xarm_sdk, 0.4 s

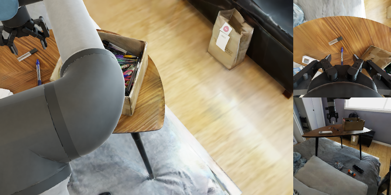R 824 4 79, -14 4 -99, -29 -96 0, 77. Camera 148 -1 788, 42 -25 -87, -52 -85 0
arm.set_servo_cartesian([823.7, 4.2, 78.9, 180.0, 8.2, -17.0])
arm.set_gripper_position(769)

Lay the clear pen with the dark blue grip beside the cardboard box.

arm.set_servo_cartesian([824.0, 4.1, 132.6, 180.1, 7.7, -17.0])
arm.set_gripper_position(848)
